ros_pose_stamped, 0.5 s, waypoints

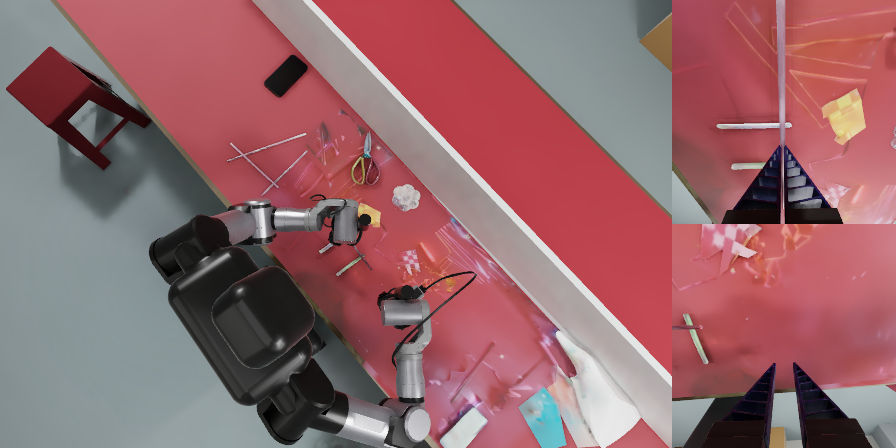R 296 -231 102, 0 0 -100, 0 -100 0, 26. L 342 55 55, 1 0 -100, 100 -2 1, 6. Camera 211 -63 1498, 9 12 -99, 80 -60 0
right_pose: {position: {x: 0.2961, y: -0.2306, z: 0.1017}, orientation: {x: 1.000, y: -0.002, z: 0.001, w: 0.001}}
right_gripper: {position: 0.0261}
left_pose: {position: {x: 0.3424, y: 0.0551, z: 0.0550}, orientation: {x: 0.713, y: 0.702, z: 0.003, w: 0.001}}
left_gripper: {position: 0.0057}

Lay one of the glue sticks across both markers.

right_pose: {position: {x: 0.2961, y: -0.2307, z: 0.1016}, orientation: {x: 1.000, y: -0.002, z: 0.001, w: 0.002}}
right_gripper: {position: 0.0260}
left_pose: {position: {x: 0.3429, y: 0.0173, z: 0.0269}, orientation: {x: 0.709, y: 0.705, z: 0.004, w: 0.001}}
left_gripper: {position: 0.0000}
